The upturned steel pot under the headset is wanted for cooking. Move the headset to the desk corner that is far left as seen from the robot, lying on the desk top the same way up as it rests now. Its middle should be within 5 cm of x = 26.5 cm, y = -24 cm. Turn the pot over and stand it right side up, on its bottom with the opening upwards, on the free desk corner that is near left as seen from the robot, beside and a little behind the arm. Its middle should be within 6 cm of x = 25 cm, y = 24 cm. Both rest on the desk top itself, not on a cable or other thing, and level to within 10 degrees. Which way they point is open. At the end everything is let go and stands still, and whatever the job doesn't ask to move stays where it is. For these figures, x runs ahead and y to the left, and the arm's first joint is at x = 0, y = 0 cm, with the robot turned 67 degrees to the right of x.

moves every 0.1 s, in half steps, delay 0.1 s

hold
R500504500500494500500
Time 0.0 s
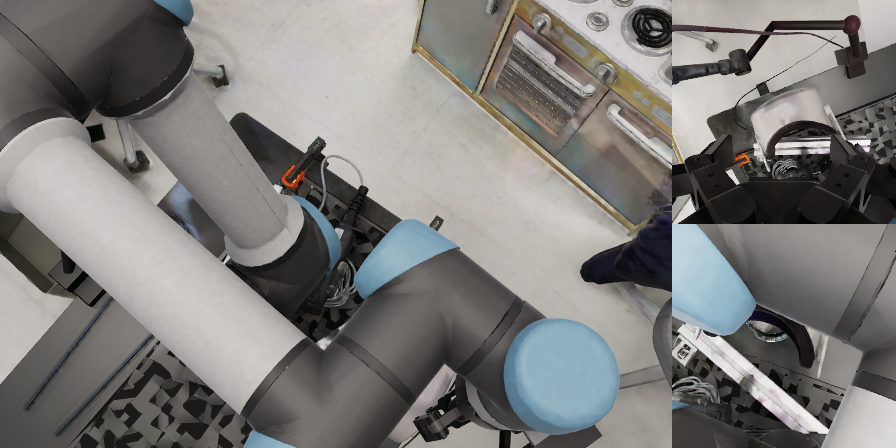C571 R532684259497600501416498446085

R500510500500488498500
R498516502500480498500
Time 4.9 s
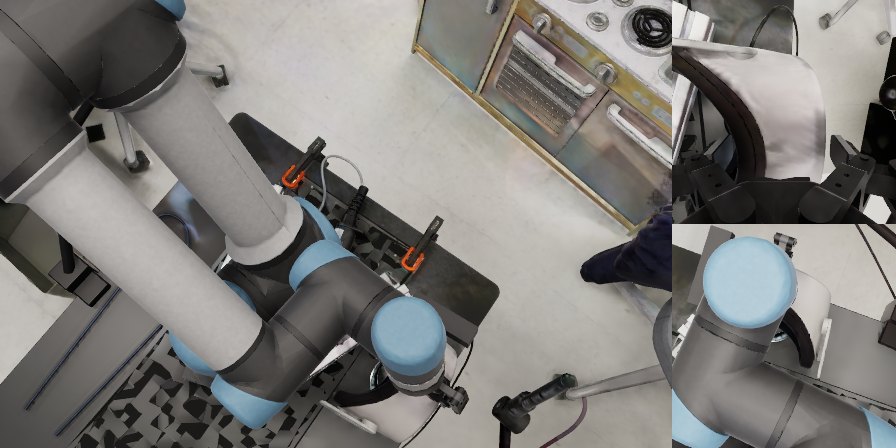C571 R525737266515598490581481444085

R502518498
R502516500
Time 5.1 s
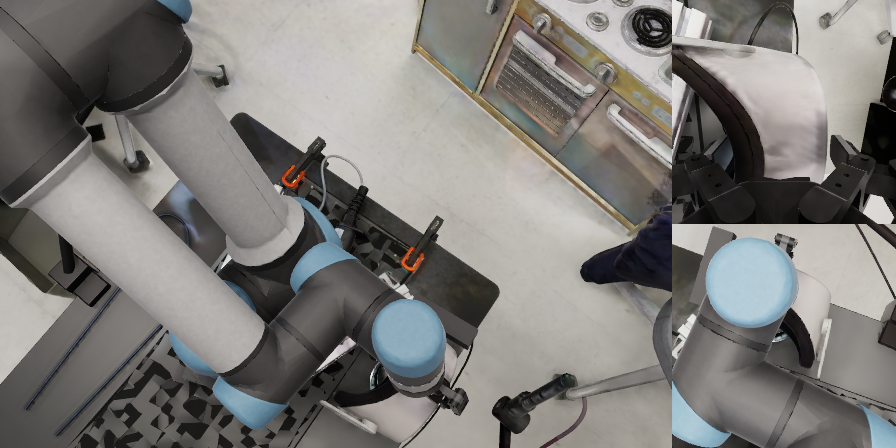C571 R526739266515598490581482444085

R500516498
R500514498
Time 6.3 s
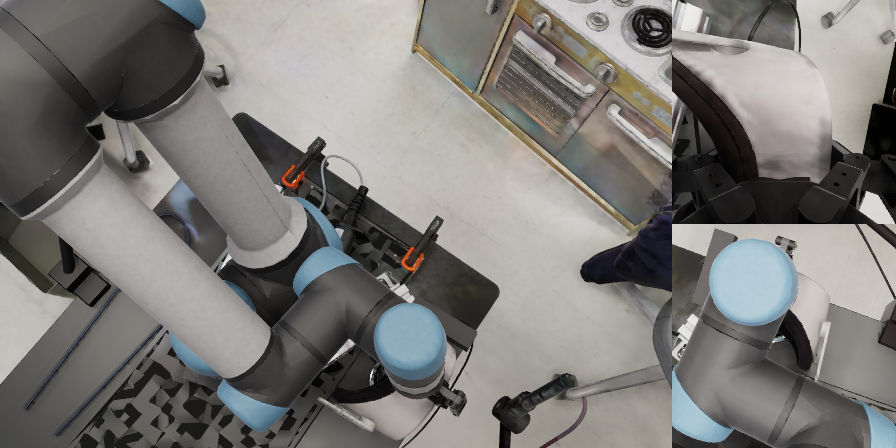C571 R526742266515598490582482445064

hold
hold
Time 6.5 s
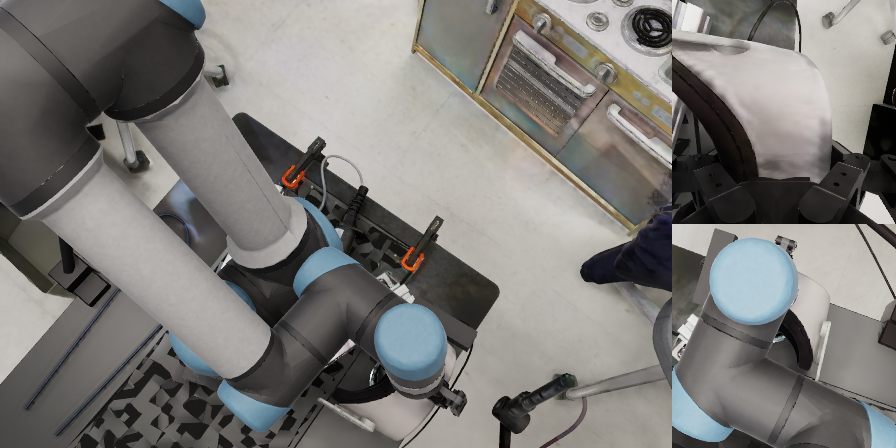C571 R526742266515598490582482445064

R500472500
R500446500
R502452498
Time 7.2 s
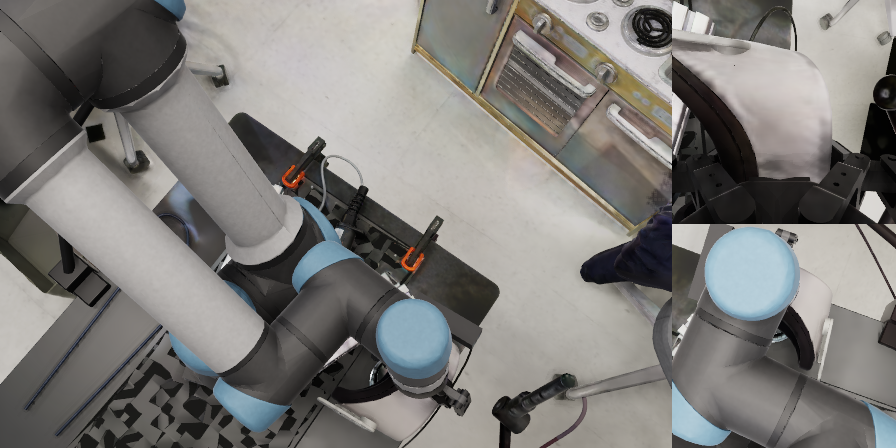C571 R526735266515598490582482445064

R508498504
R525494515
R555492532500498500490
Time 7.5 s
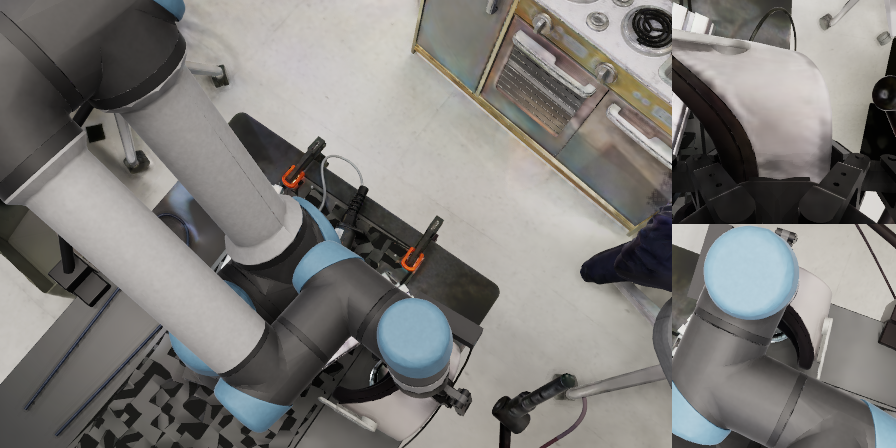C571 R527735266515598490582482445064

R582496552500496500490
R601504575500494500490
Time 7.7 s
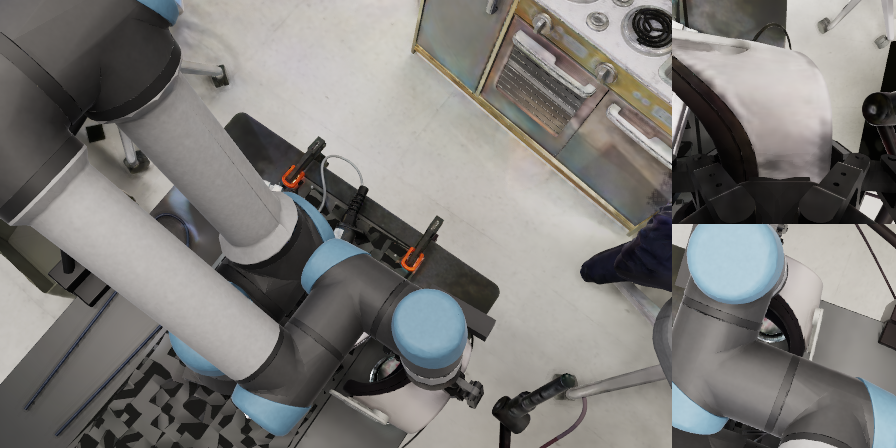C571 R534734271515598490582482446064

R606514595500494500490
R603522611500494500490
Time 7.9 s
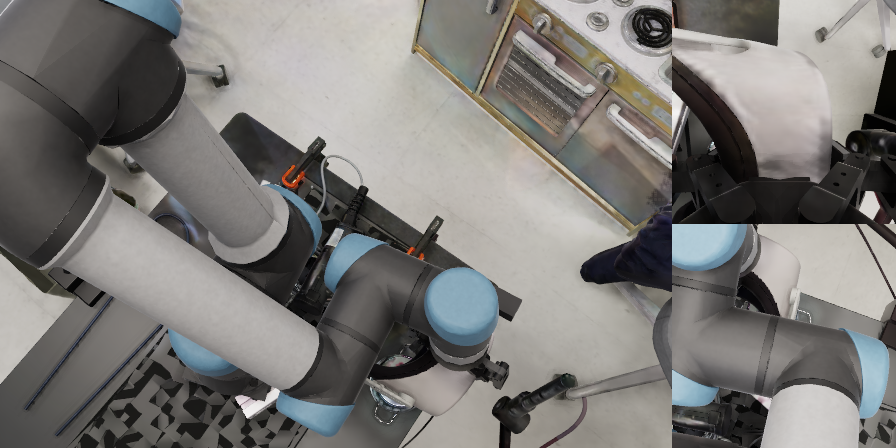C571 R544735279515598491583482447064

R589530614500494500490
R567532603
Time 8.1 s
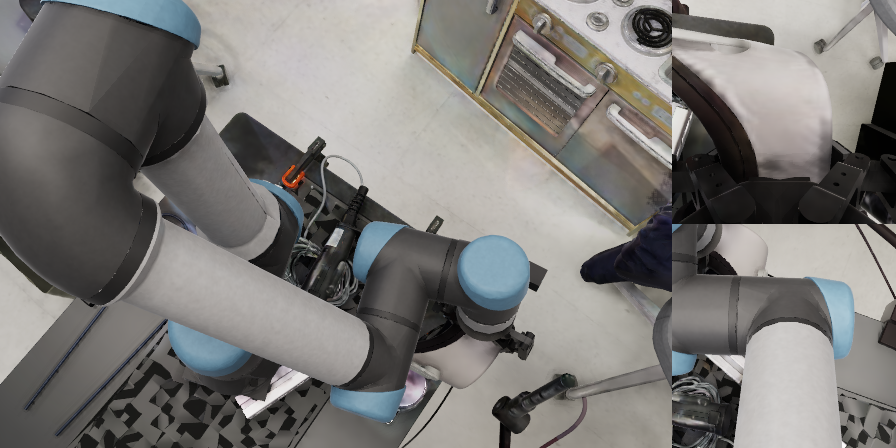C571 R551737287515598491584482448064

R541524572
R519512533
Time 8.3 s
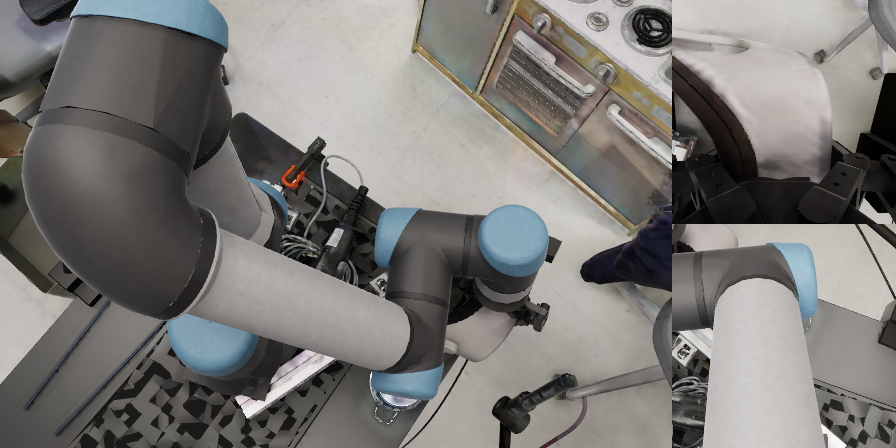C571 R558740297515598491584482450064

R506502508
hold
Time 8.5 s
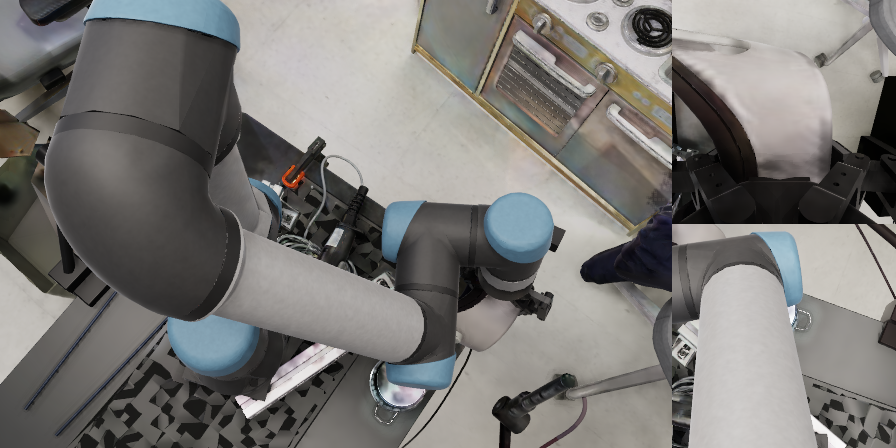C571 R558740298515598491584482449064

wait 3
R500516500
R502552500
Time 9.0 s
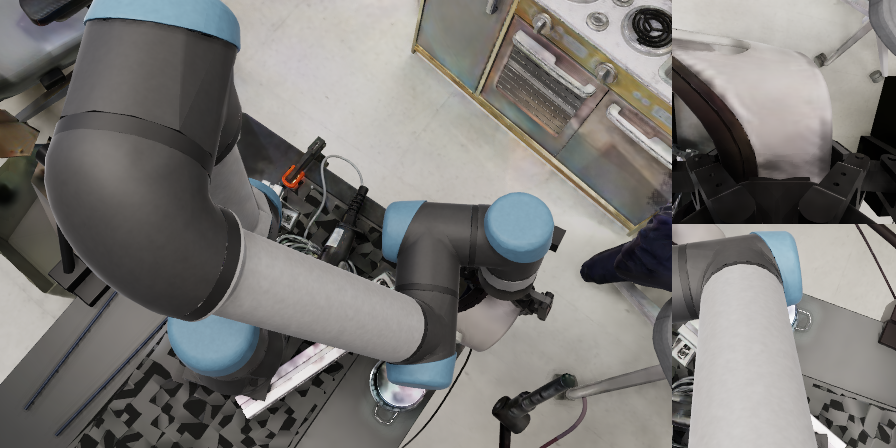C571 R558741298516598491584482450064

R500584500
R496578500
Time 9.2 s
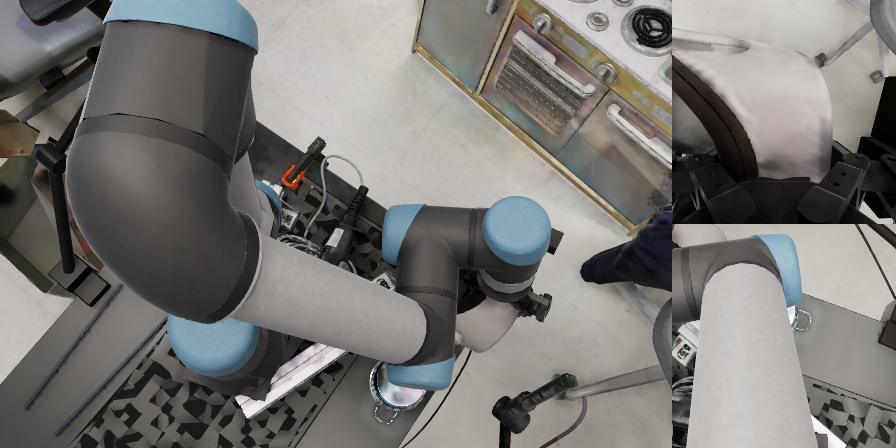C571 R559746298516598491584482450064

R494542500
R496512500
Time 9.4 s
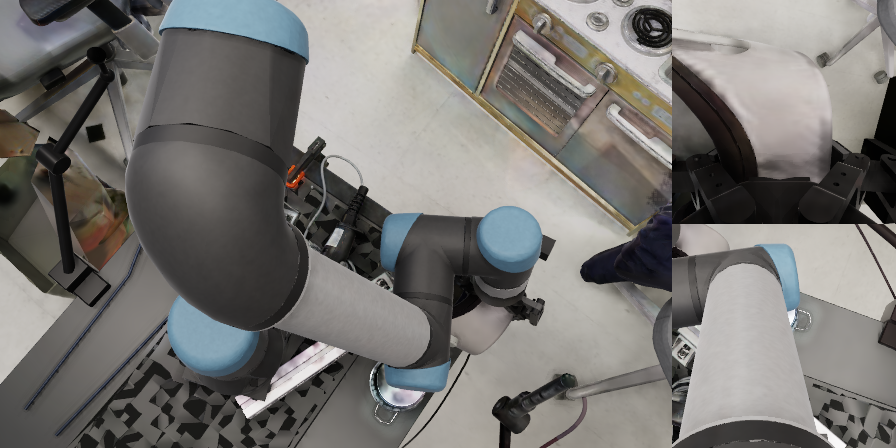C571 R559752298516598491584482450064

R498502500
R498502500
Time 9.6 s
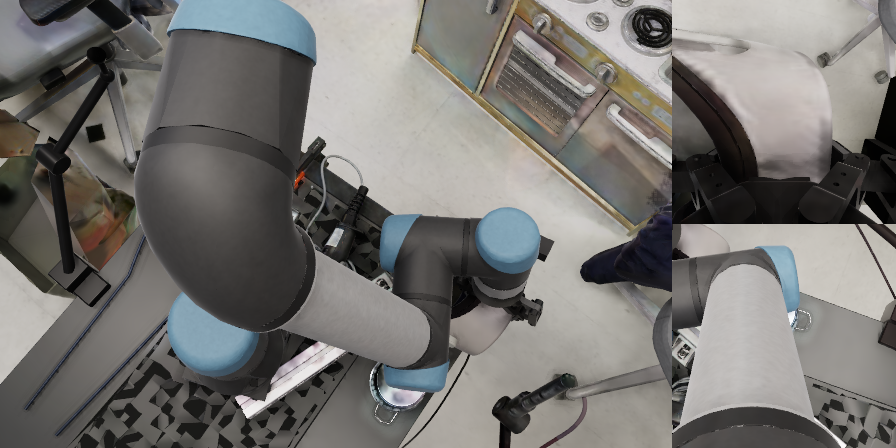C571 R558753298516598491584482450064

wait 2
R498504500
R498506500
R498504500
R500504500
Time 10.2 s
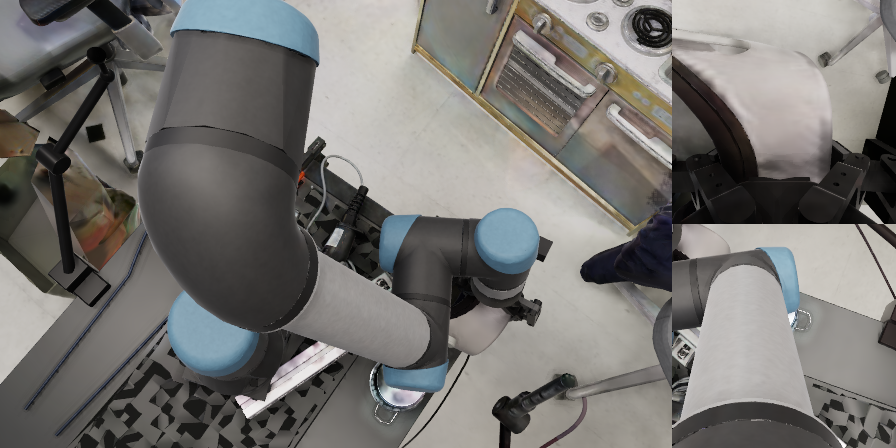C571 R558754298515598491585482450064

R500504500
hold
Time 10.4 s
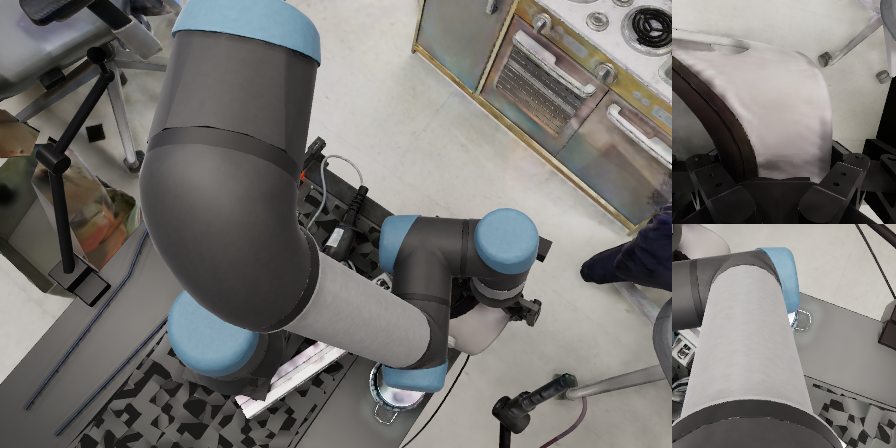C571 R558754298515598491585482450064

R500502500
R500504500
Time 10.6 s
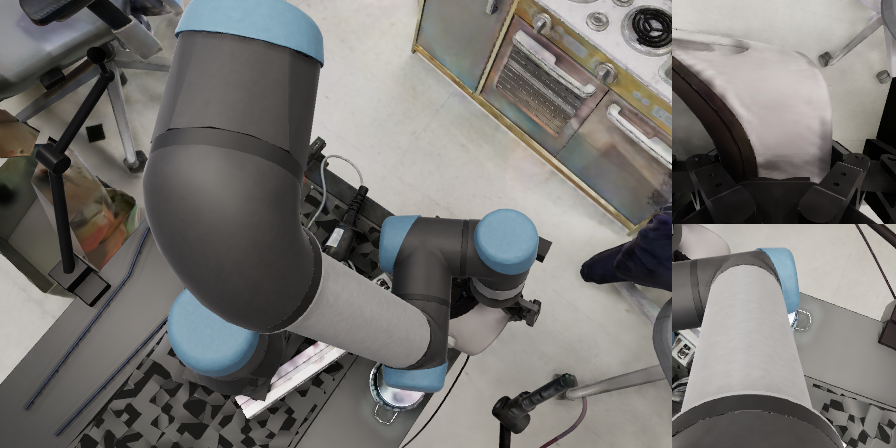C571 R558754298515598491585482450064

hold
R500504500
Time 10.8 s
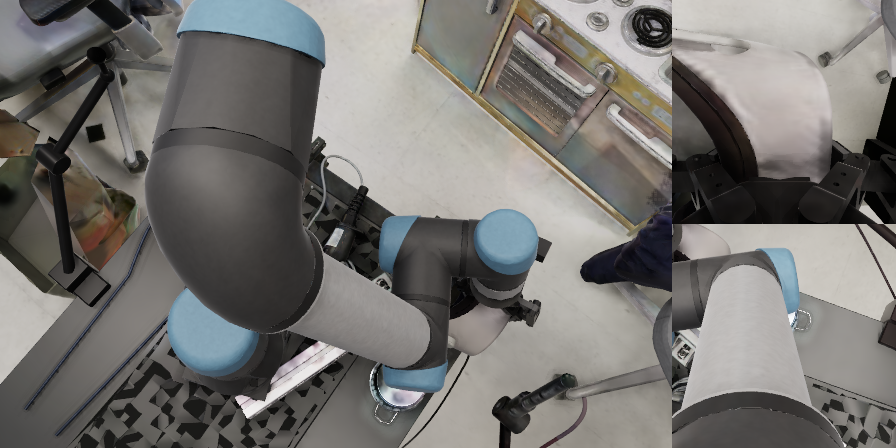C571 R558755298515598491585482450064

R500504500
hold
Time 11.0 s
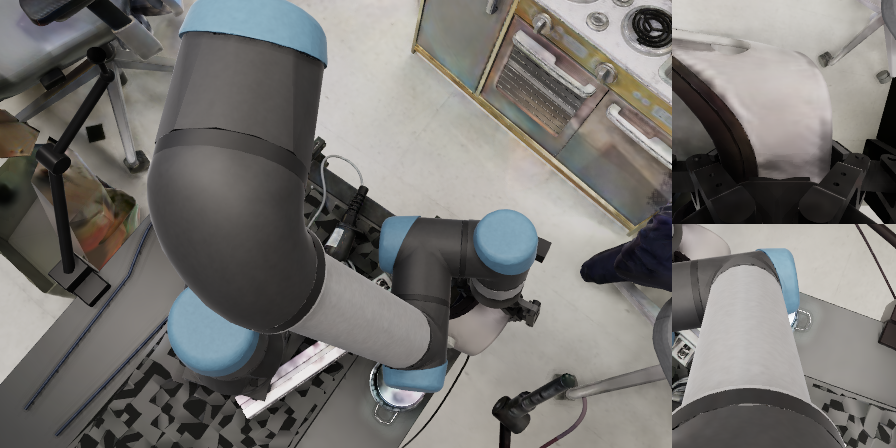C571 R558755298515598491585482450064

R500504500
R500504500
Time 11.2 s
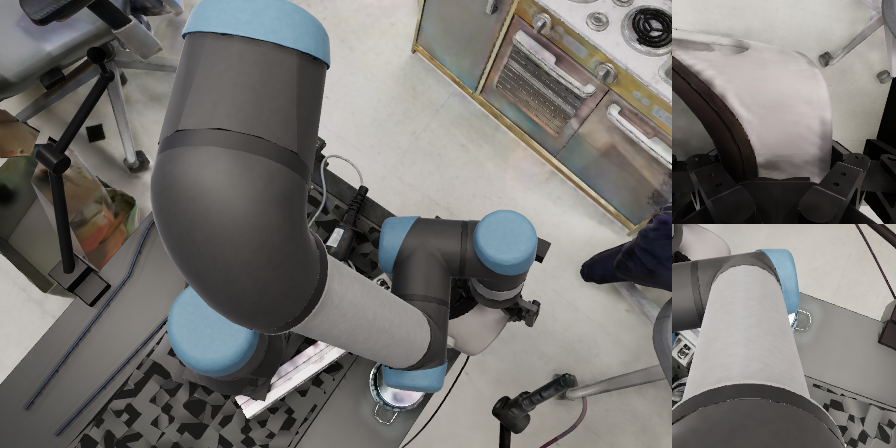C571 R558755298515598491585482450064

hold
R500504500
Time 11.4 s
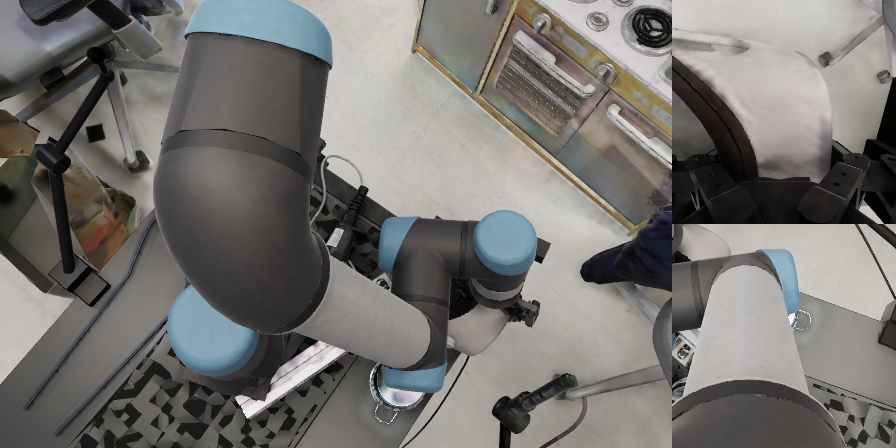C571 R558756298515598491585482450064

R500500500
hold
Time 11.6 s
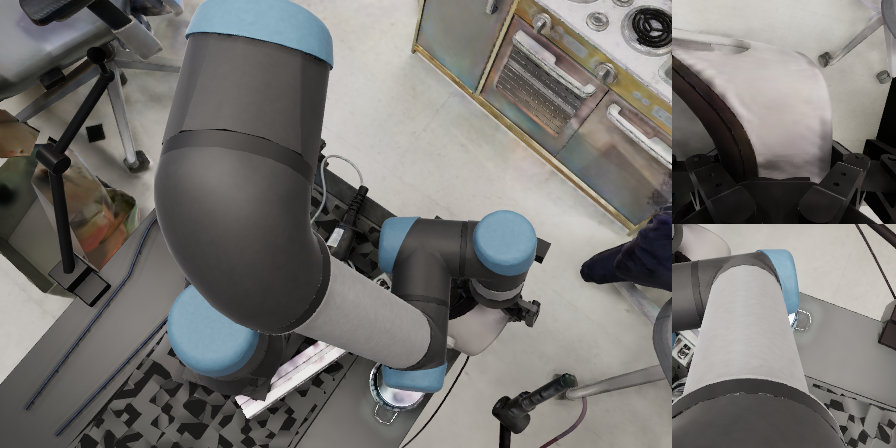C571 R558756298516598491584482450064

R498498500
hold
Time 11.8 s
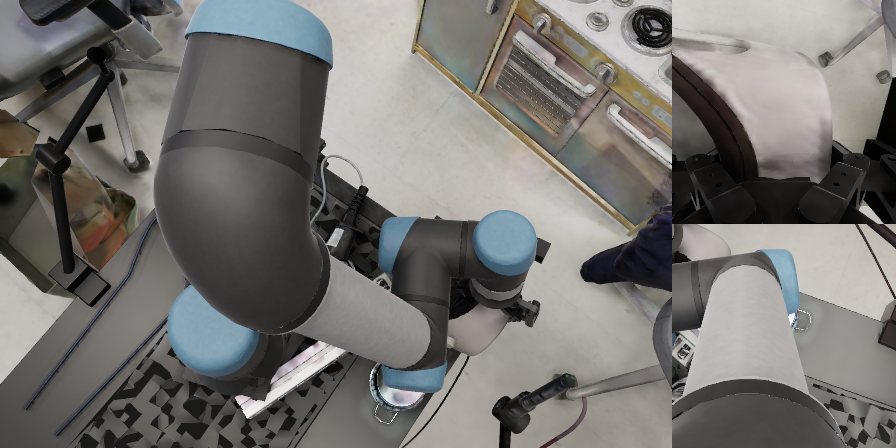C571 R558756298515598491585482450064

hold
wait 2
R500498500500500500521
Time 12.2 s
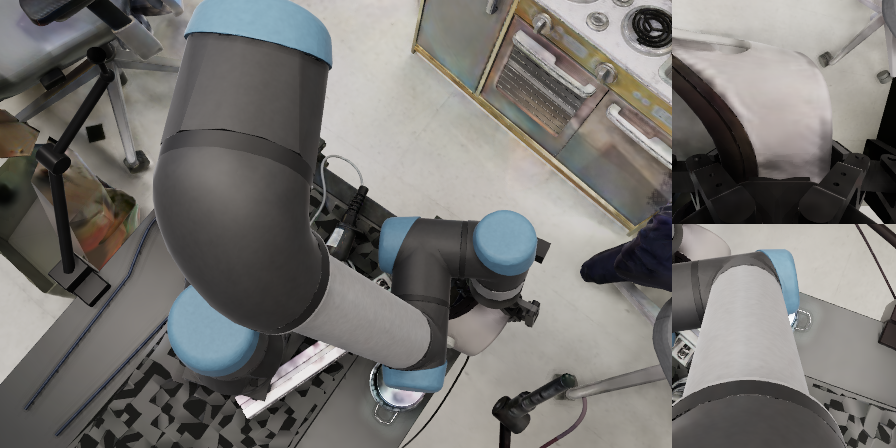C571 R558755298515598491585482450064

R500498500500500500521
R500500500500500500521
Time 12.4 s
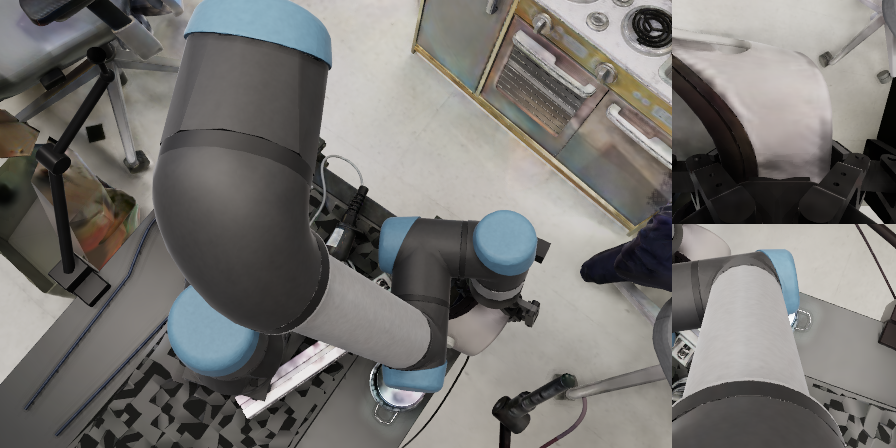C571 R558755298515598491585482450070

R502500500500500500515
hold
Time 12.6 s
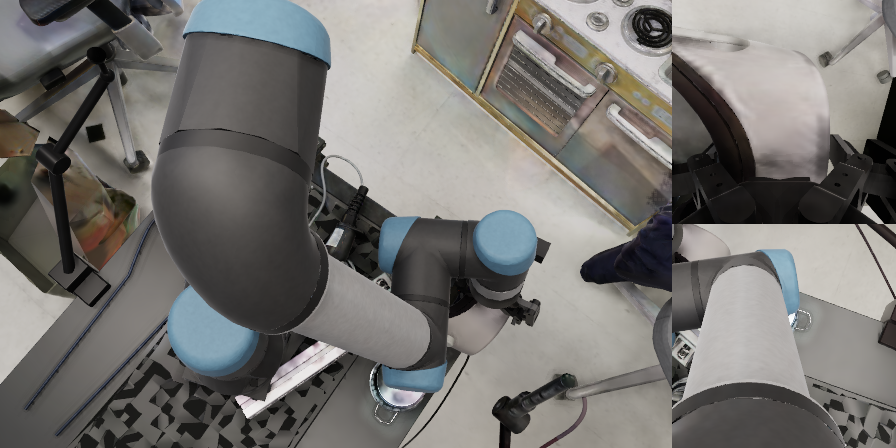C571 R558755298515598491585482450083

hold
hold
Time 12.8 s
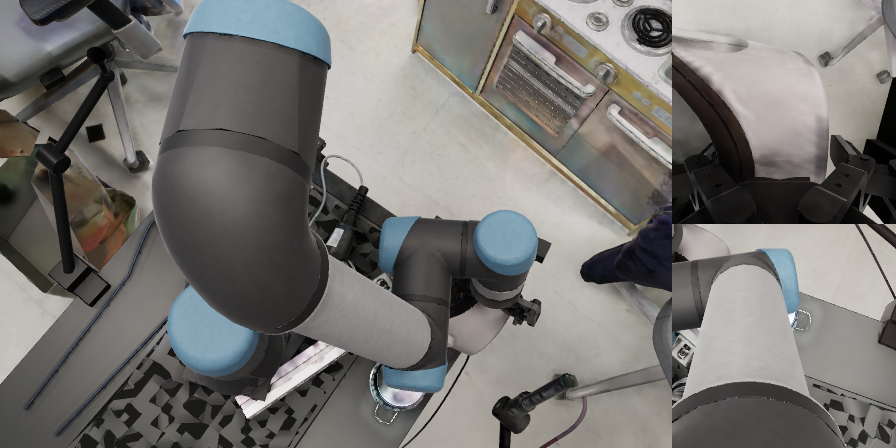C571 R558755298515598491585482450085

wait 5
R492456506
R486410509
R480402501512500497461
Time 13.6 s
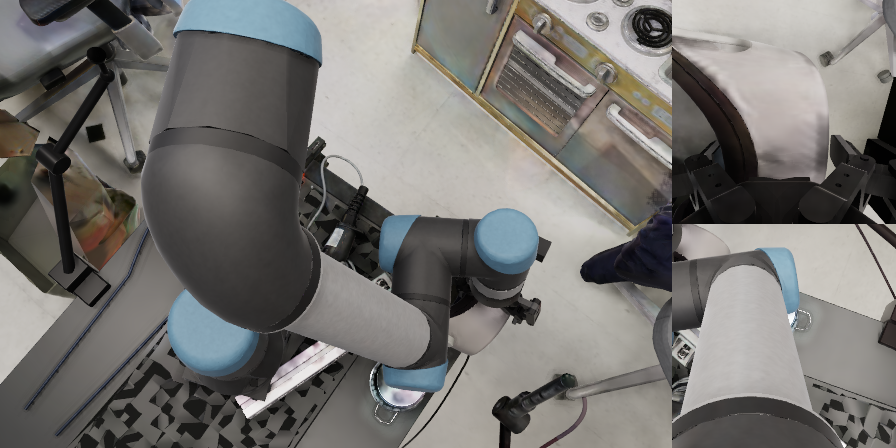C571 R557751299515599491585483450085

R478430489526502493461
R465446472536502492463
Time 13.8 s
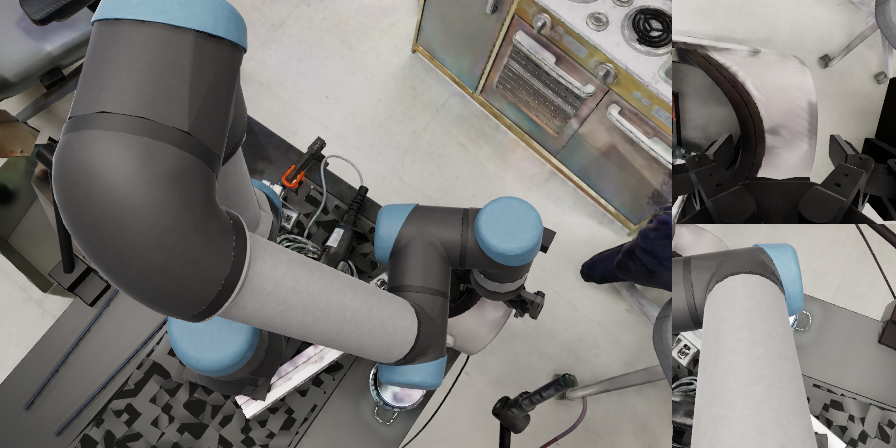C571 R555742298516599498584485448068

R453440466536502492478
R440438455532502493492
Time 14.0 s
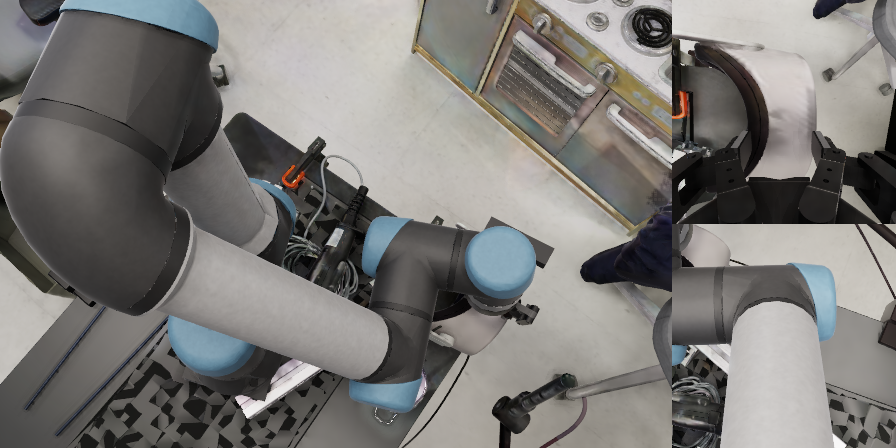C571 R552738296518598507584488446050

R436438451530502493500
R434442447526502495500
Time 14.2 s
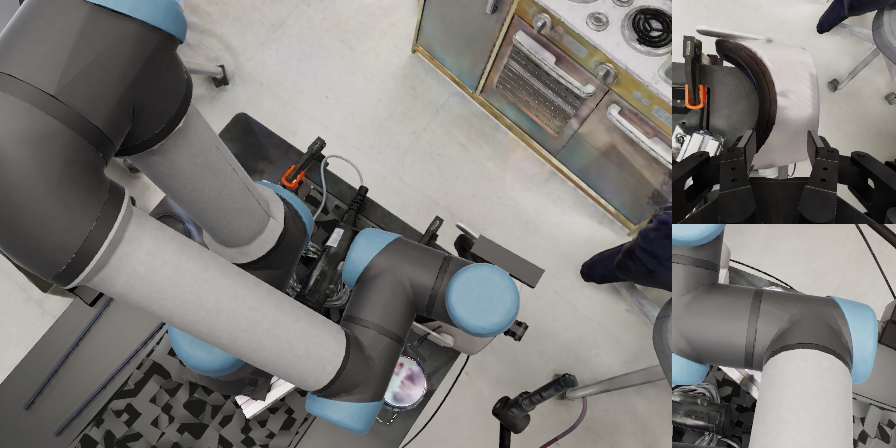C571 R545731291520596519583493445046

R434442447524500493500
R432446447522500495500
